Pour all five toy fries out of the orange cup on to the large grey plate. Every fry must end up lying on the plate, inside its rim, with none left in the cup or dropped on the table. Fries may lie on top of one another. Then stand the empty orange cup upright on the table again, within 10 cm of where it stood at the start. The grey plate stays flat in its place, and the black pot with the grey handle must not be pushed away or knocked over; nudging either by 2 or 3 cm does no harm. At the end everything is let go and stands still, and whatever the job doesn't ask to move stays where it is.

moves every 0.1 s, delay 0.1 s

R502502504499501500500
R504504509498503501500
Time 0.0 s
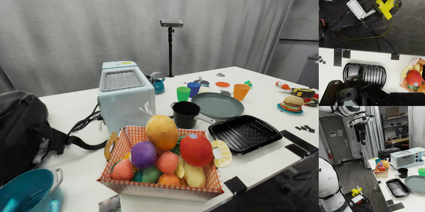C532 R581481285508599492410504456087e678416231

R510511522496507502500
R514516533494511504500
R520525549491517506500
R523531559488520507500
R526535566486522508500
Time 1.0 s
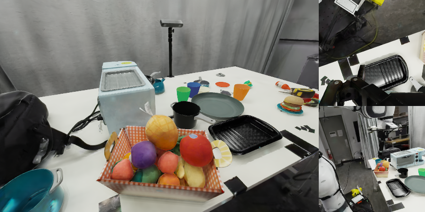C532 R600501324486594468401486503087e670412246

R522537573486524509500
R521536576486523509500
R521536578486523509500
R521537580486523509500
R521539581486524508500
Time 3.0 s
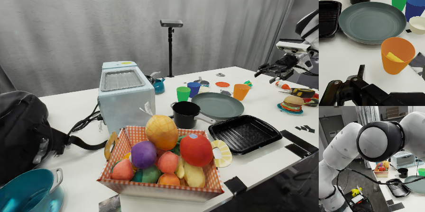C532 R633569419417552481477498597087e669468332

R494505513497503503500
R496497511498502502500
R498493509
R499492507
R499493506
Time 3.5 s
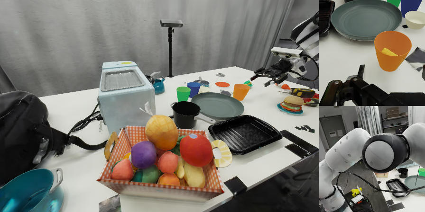C532 R632572421416551482479500598087e669474333

R499494504
R499495503
R500497502
hold
hold
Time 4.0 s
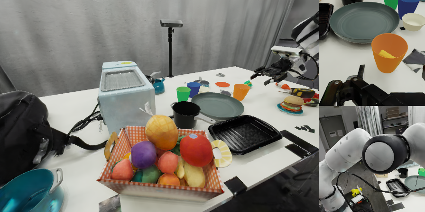C532 R632570422415550482480501598087e670475333

hold
hold
R495502499
R492505499
R482513498
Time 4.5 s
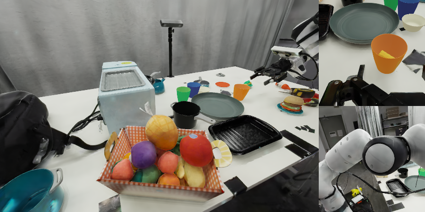C532 R631570422415549482480501598087e670476334

R474521497
R467528497
R463533497
R465531497502500497500
R469528497502500497500
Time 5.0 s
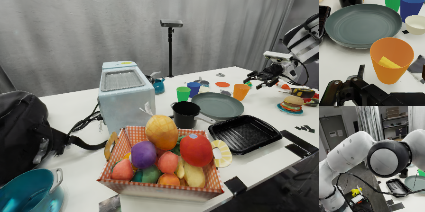C532 R621577420414547481479502598087e667478334

R476522497502501497500
R481518498502501497500
R488513499503501498500
R492510499503501498500
R496508500503501498500
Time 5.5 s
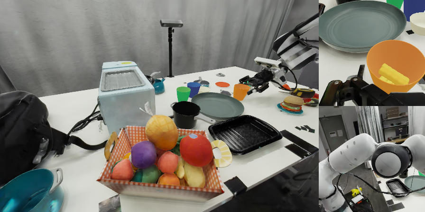C532 R611583419414547481479502598087e663482335

R499507500503500497500
R500506499503500497500
R500506499503500497500
R500506499503500497500
R500506499503500497500
R500505498502500498500
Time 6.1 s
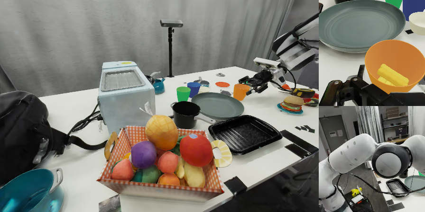C532 R611584420414548482480501598087e662482335

R500503497
R501501497
R502498498
R502497499
R502496499
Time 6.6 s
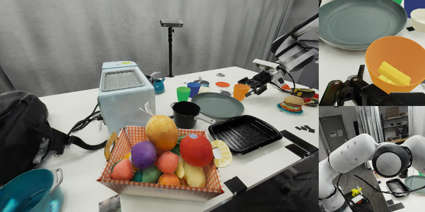C532 R611586419415550482479500598087e662481335

R501496499
R500497499
R499498499
hold
hold
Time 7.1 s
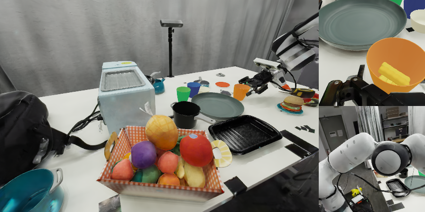C532 R611585419415550482480500598087e662480335

hold
hold
hold
R500500501500500500460
R500500501500500500460
R500500501500500500460
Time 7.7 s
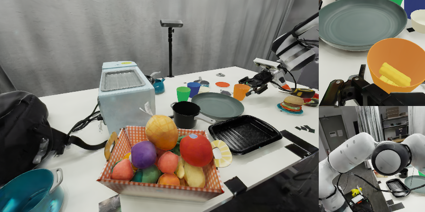C532 R611585419415550482480501598074e662480334

R500500501500500500460
R500501501500500500460
R500501501500500500460
R500501501500500500460
hold
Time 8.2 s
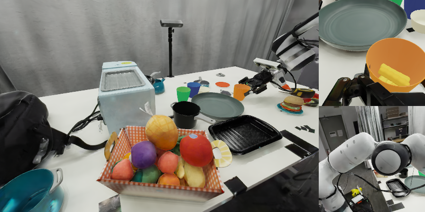C532 R611585419415550482480501598072e661479334

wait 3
R500496501
R500492501
R499479500501498496490
R498467499502497492490
R494460494504493482490
R490459487505491473490
R483465479507489466490
R479472474509488462490
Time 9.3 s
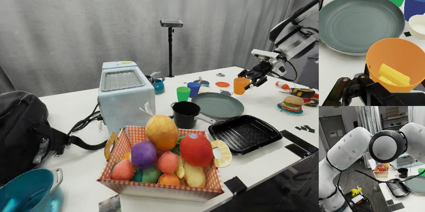C532 R609575421425563481473498596072e655470331

R478483469511488461490
R479491468512488462490
R482499468512488465490
R485503470513489467490
R490505475512491472490
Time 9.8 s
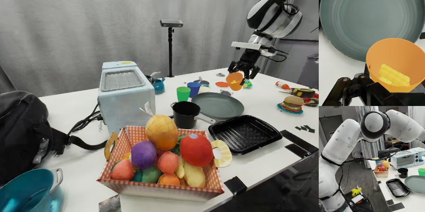C532 R596570413469594486455499589072e633454318

R494505479510493477490
R500503484507495484490
R504501489505497488490
R508498493503499493490
R509497496502500495490
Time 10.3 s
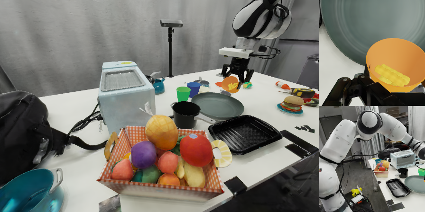C532 R592572408490599494448500586072e623451310

R508496496501500497490
R506496496
R504496495
R503496495
R502497495
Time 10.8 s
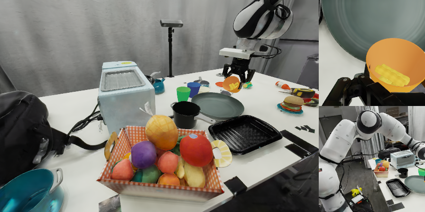C532 R594572408492600495448500586072e623450309

R500498496
R499499497
hold
hold
hold
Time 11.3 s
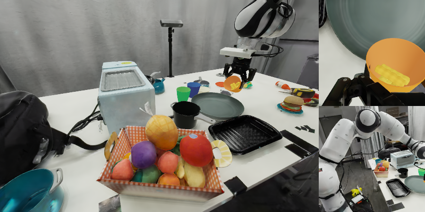C532 R594571407493600495448500586072e623448308

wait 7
R500502502501500498490
R500503501503500495490
R496507500507500487490
R493510498511500481490
R488512496516500473490
R485514495519499468490
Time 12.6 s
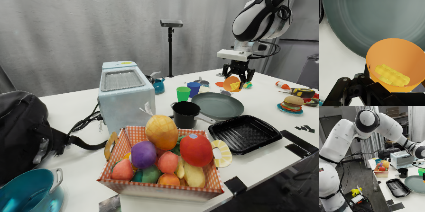C532 R593572407504600502449501586072e619449305

R486512497520499467490
R490509501521499468490
R495504506520499471490
R497499510519499473490
R497495512517499474490
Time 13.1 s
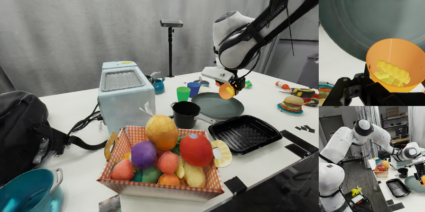C532 R588576402542587524449501586072e601459291

R496492511516499474490
R493489510516499474490
R491487508516499473490
R489486507516499475490
R488485506515499477490
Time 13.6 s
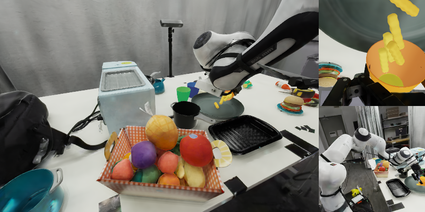C532 R588574402564567537449501586072e592472283

R488487506512499481490
R490488506510499485490
R491489507507499490490
R492490506505499493490
R493490505503499495490
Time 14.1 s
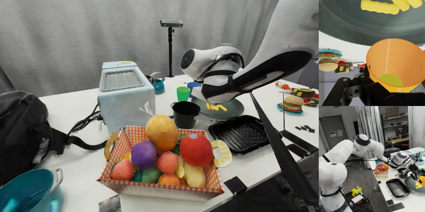C532 R587573402573554543449500586072e589481280

R493491504502499496490
R493492502502499496490
R494494501502499496490
R495497500501499497490
R498499500
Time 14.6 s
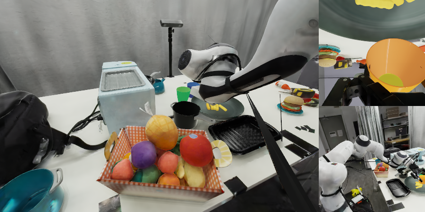C532 R585571403574550544449500586072e589483280

hold
hold
hold
hold
R501501500497500503490
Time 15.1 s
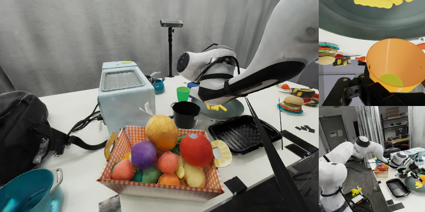C532 R585571403575549545448500586072e589484280

R503501500496501506490
R507501503492502513490
R511501505488503520490
R517499508483505530490
R521498507479506537490
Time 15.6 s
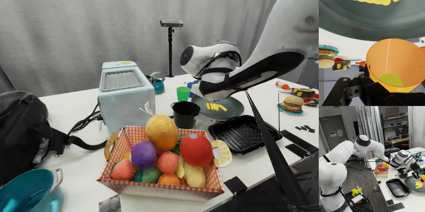C532 R587571406571557541450500586072e591480283

R522498506477507543490
R520497503477507546490
R516496501478507548490
R513496500480507548490
R510496500482507548490
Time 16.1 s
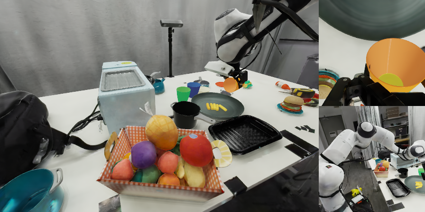C532 R600572413533594512459503591072e609460301

R509496502483507548490
R509497503485507547490
R509497503485507546490
R508498503486507546490
R506498506487508546490
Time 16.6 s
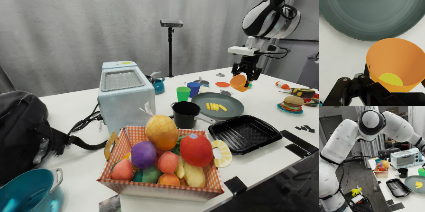C532 R608573415475596489467502594072e634453317

R504501509488508545490
R504506512488508545490
R502516514489508544490
R501525515490508543490
R498530513493506531490
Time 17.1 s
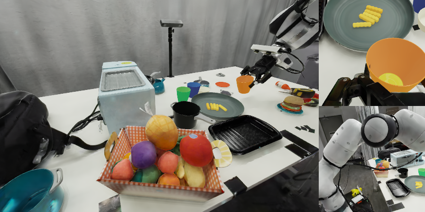C532 R612573416430568482475501597072e654461328

R495532512496504520490
R491525510498502510490
R487517509498501504490
R488508507
R492504506
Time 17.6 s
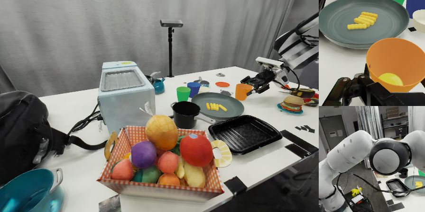C532 R612584418416551482478499598072e664478334

R495502504
R497501503497502501490
R497502501497502501490
R497502501497502501490
R498501501497502500490
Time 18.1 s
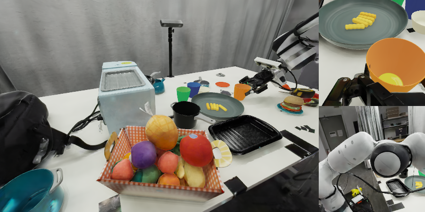C532 R612584419416550482478499598072e664479334

R498500501
hold
hold
hold
R500500501500500500515
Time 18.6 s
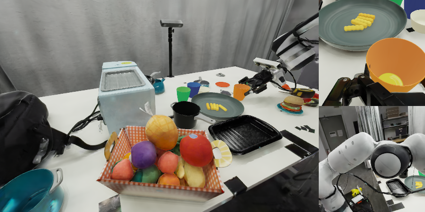C532 R611584419415550482479501598072e664480335

R500500500500500500515
R500500500500500500515
R500500500500500500510
hold
hold
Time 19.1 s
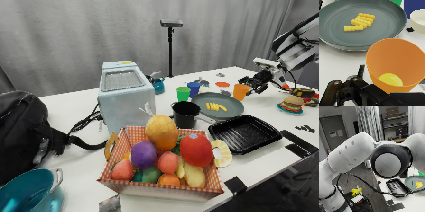C532 R611584419415550482479501598087e665480335

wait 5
R506497501
R511494502
R527482505
R541471507
R549460508
R552453506
R541458502
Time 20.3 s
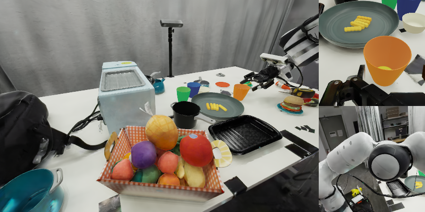C532 R623575423414548484481500598087e669479334

R528467498500498497500
R514481495500498497500
R505492492499497497500
R502498491499497497500
R502500491499497496500
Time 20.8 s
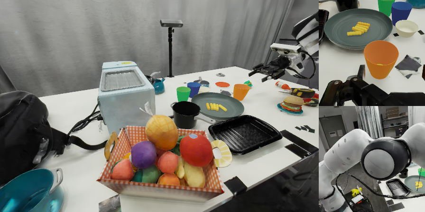C532 R630567425413547484482499598087e673475333

R503500492499498496500
R503500492499498496500
R502499493499498497500
R502498495
R501498496
